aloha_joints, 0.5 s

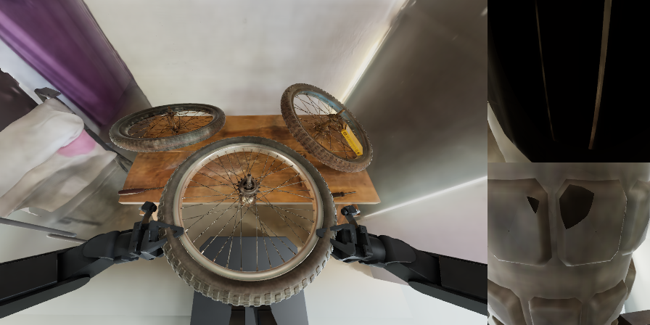R joints 2 65 72 -102 -127 45 22, 253 -164 185, 24 97 -2, -18 2 -98, 35. L joints -2 -69 -70 104 128 -44 -25, 257 185 193, 21 -97 -7, 18 -4 98, 35. Torso joints 40. Base. Camera 218 24 619, 50 0 -87, 0 -100 0
[-0.036, -1.205, -1.220, 1.810, 2.242, -0.762, -0.436, 0.35, 0.029, 1.135, 1.261, -1.788, -2.215, 0.788, 0.378, 0.35, 0.040, 0.000, 0.000, 0.000]

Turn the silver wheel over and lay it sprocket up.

[-0.051, -1.134, -1.102, 1.741, 2.351, -0.650, -0.588, 0.00, -0.036, 1.083, 1.274, -1.715, -2.334, 0.736, 0.472, 0.00, 0.040, 0.000, 0.000, 0.000]
